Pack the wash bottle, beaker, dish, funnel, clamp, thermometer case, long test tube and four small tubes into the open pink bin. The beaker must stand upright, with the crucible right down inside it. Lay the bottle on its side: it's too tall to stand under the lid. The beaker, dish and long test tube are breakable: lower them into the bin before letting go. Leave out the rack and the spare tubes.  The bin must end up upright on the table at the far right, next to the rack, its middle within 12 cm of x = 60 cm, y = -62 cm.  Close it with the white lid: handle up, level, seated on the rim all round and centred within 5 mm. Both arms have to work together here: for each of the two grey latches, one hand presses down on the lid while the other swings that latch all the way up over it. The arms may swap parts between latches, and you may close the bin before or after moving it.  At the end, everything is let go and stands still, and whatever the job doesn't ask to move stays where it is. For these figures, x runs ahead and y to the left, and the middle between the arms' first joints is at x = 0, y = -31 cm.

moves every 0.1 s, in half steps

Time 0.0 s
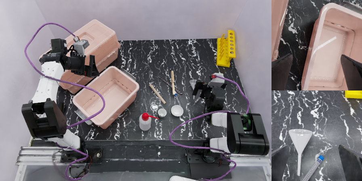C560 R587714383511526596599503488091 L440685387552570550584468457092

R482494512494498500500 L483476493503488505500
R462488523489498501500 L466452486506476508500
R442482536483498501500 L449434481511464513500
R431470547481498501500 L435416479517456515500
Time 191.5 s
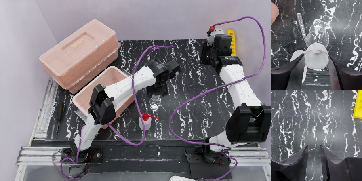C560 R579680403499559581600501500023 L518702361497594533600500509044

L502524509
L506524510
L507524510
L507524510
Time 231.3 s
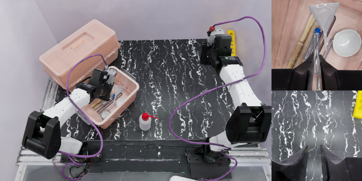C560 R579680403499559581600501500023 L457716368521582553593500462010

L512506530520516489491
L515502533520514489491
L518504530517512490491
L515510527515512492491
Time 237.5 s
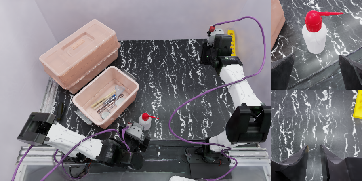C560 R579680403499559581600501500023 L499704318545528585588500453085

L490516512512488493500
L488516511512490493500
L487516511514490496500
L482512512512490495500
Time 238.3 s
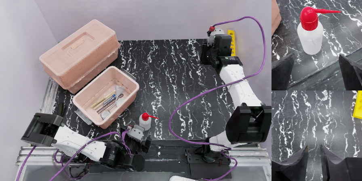C560 R579680403499559581600501500023 L501706317545525586589497454085

L475504514512490503500
L477504514510492503500
L483504510508494502500
L490500506
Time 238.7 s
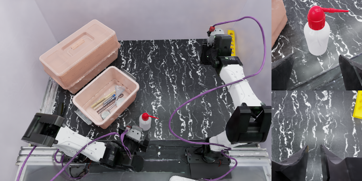C560 R579680403499559581600501500023 L498707319542522588590500457085

L497496503
hold
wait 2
L503502503
L505504505
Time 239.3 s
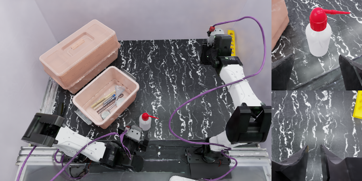C560 R579680403499559581600501500023 L498707319541521589591500458085

L507506510
L509506511
L513506514
L514508516
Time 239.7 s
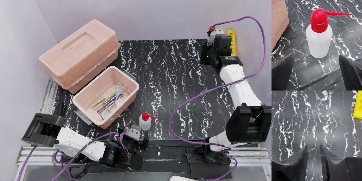C560 R579680403499559581600501500023 L498707321541519589591500459085

L517510515
L517512515495504503500
L518512516495506503500
L518510516495506503500
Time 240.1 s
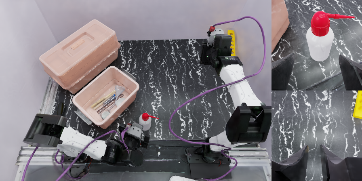C560 R579680403499559581600501500023 L499708323540519590592500460085

L518512516495506503500
L521512514496506501500
L522512517496506501500
L522512517498508501500
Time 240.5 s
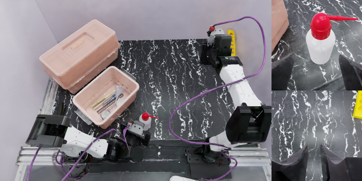C560 R579680403499559581600501500023 L500710326539520590592501460085

L524510519498508501500
L524510519496508499500
L527510520496508499500
L527510520496508499500
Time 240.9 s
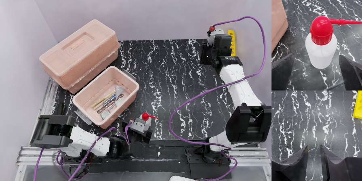C560 R579680403499559581600501500023 L501711329539520590592501460085

L529510523496508499500
L529510523496508499500
L530510527497508497500
L532510528499510498500
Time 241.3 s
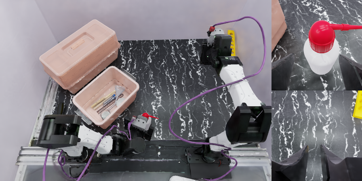C560 R579680403499559581600501500023 L503714333538521590592502461085

L533508530499510498500
L535508531499510496500
L532502519497510495500
L528496510497510495500
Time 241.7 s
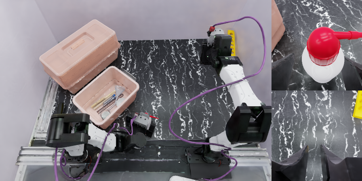C560 R579680403499559581600501500023 L504717337537522590592503461085

L527488501498510493494
L524488503498510493494
L522486502500508494488
L522488502500508494488
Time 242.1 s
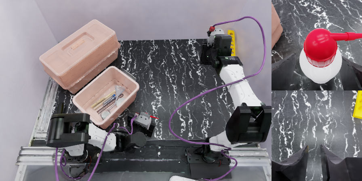C560 R579680403499559581600501500023 L505716337539522589591502459075

L518488503499506496488
L514492502499504496488
L510494501499502498488
L508494500501502498488
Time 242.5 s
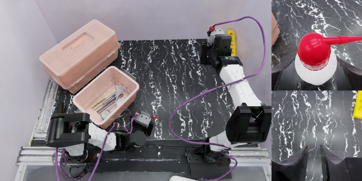C560 R579680403499559581600501500023 L507716337542522588590501457059

L506494500501500498488
L502496501501498498488
L502496501501498498488
L499498502501498498494
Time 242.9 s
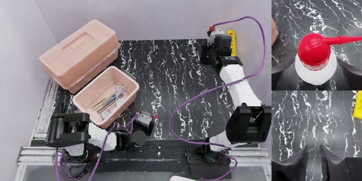C560 R579680403499559581600501500023 L508715337542522588590500456057

L498500501500498500494
L496482501500498500494
L496462501500498500504
L496442501
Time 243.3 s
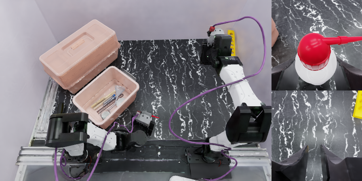C560 R579680403499559581600501500023 L508713337543522588590500456057

L496428501
L492428500
L487438501500498508500
L484444499499498510500
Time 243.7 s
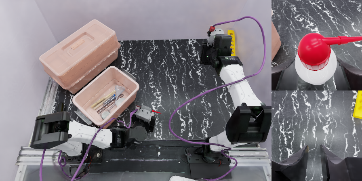C560 R579680403499559581600501500023 L510700338544519588590496456057

L484444499499498510500
L484466499499498510500
L484486499499498510500
L484504499499498510500
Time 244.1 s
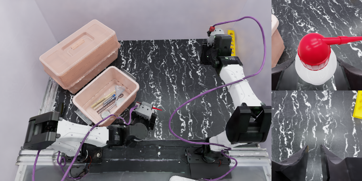C560 R579680403499559581600501500023 L509693338543520588590498456057

L485508500500498508500
L487502501
L489500501
L492500500
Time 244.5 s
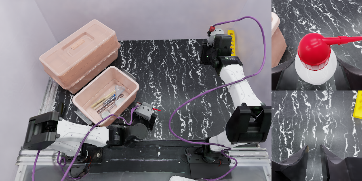C560 R579680403499559581600501500023 L508694337543521588590500456057

L494498500
L496498501
hold
hold
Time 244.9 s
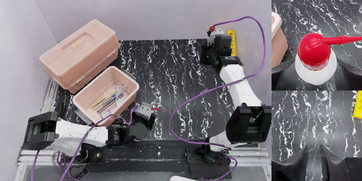C560 R579680403499559581600501500023 L508694338542521588590500457057

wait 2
L494480507497502503500
L490458514494502507500
L484440520488504511500
L485432523484506512500
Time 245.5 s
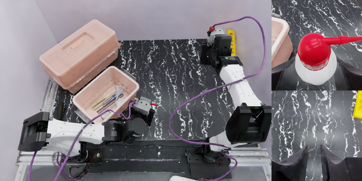C560 R579680403499559581600501500023 L506686341540523589591500459057

L479448521480510519500
L474464520478512527500
L465472519474514532500
L460470518472516532500
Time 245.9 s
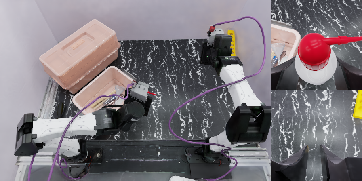C560 R579680403499559581600501500023 L501675346538533586591503459057

L449468519470516533500
L441468518469518535500
L434478521469520537500
L428490519466522538500
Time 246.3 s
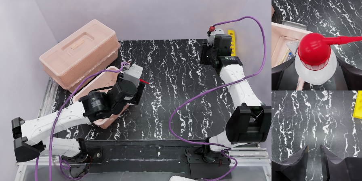C560 R579680403499559581600501500023 L491666353535546582590508457057

L438506512469522535500
L438518512467522534500
L440528514465524536500
L441530518464522533500
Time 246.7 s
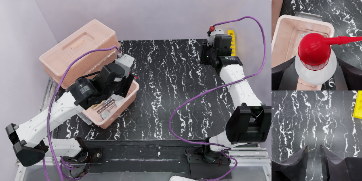C560 R579680403499559581600501500023 L478665358529561574588514454057

L442540521464522531500
L448552516463522527500
L454558514466522526500
L460566516467522522500
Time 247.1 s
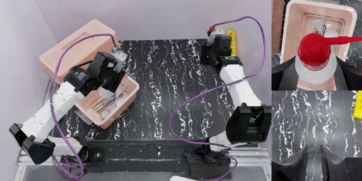C560 R579680403499559581600501500023 L467671363520575563585519450057

L466572517470520518500
L467578520471520515500
L480564513478518510500
L481578509476516512500
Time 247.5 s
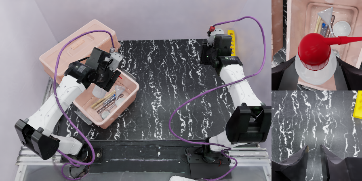C560 R579680403499559581600501500023 L459678366516582555582520446057

L482584512474516511500
L475598516471514513500
L483582516477512508500
L485582515479514507500
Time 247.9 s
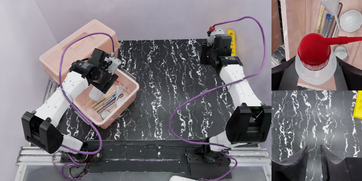C560 R579680403499559581600501500023 L454689368510589544579520443057

L489582516482514505500
L487590517480512505500
L487604515477510506500
L490608512478510504500
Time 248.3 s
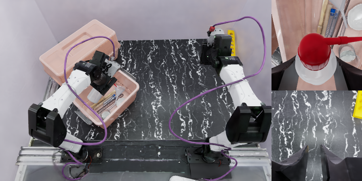C560 R579680403499559581600501500023 L449700369505593536577519440057

L498586508483510501500
L502576507488508499500
L507570506493508496500
L509558505495508495500
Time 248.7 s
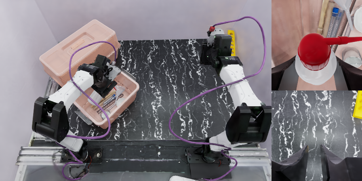C560 R579680403499559581600501500023 L448709370503595532576518438057

L510560501493506496500
L512556503495506495500
L512556501495506495500
L511550497493506494500
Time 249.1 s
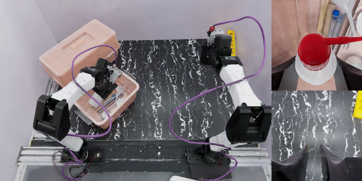C560 R579680403499559581600501500023 L448715370503595532576518438057

L513544499493506494500
L514540502495506495500
L513542499493506494500
L513544498493506496500
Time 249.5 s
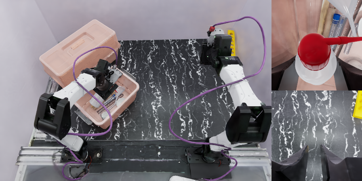C560 R579680403499559581600501500023 L448717372504594533576519438057

L513544498493506496500
L516544496493506496500
L514538494493506496500
L512532493493506496500
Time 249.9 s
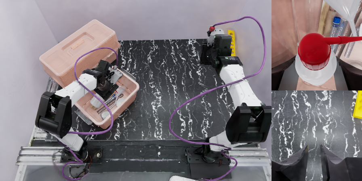C560 R579680403499559581600501500023 L449719372504594533576519438057

L513532491493506496500
L513532491493506496500
L513532491491506495500
L513532491491506495500
L511528491491506495500
L508524488492506498500
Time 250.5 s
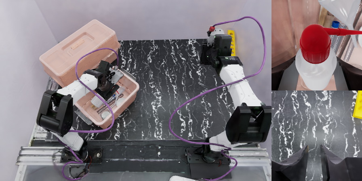C560 R579680403499559581600501500023 L450722373505595532576517437058

L504514485492504498500
L503504490
L501496496
L501494498
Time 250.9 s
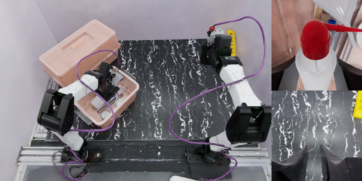C560 R579680403499559581600501500023 L450724371506595529575515435057

L501494498
L501494498
L500494500
L498492501
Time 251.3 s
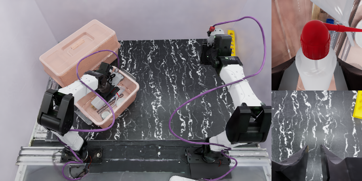C560 R579680403499559581600501500023 L450724371507596528575514435057

L497492503
L498492506
L500492506
L500492506
L500492508
L500492508
L500492506
L500494506
L500494506
L499494504
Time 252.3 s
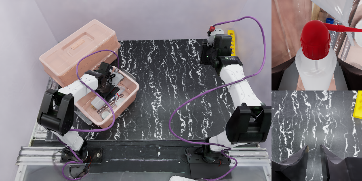C560 R579680403499559581600501500023 L450724371507596528575514435057

L499496504
hold
hold
L500498500502500501514
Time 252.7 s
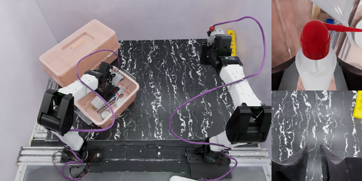C560 R579680403499559581600501500023 L450723371507596528575514435058

L500498500502500501514
L500498500502500501512
hold
hold
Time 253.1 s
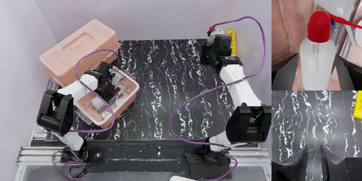C560 R579680403499559581600501500023 L450723371507595529575515435070

L500504500
L500504500
R481502478497488495500 L501478496501500498500
R461506454493474490500 L504452493504500495500
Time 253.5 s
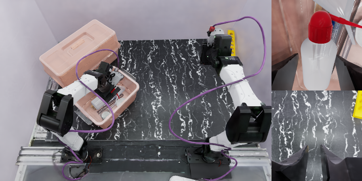C560 R579680402499559580600500501023 L450722371507595530575515435070

R447508437491464487500 L512426487504500493500
R440510425490458485500 L519406483507500491500
R443510430489460487500 L521412477502500492500
R444516432488460484500 L526420468501500490500
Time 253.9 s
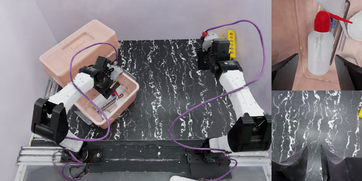C560 R572679394490561578598494517023 L452708372511592537575517436070

R446524433486460484500 L525426462498500487500
R445528430485460485500 L526428460498500485500
R441526421486456484500 L529426463501500484500
R439524414486454484500 L531430463501500482500
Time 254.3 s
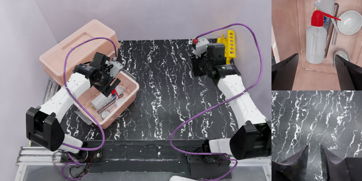C560 R564681386481566573593489535023 L456696368516590541576515437070

R450522428487460486500 L528452468498502485500
R450524426487460486500 L527456470498502487500
R450530421486458484500 L529456471498502487500
R456530429485462485500 L526464474498502487500
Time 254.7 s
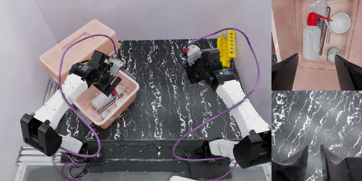C560 R556683377472570566584485552023 L459688365521588544576513437070

R452528422485458485500 L533460472503502482500
R454528420488458484500 L538460469506502479500
R460528428487464486500 L537466473505502481500
R456530419487460486500 L546474471506502479495
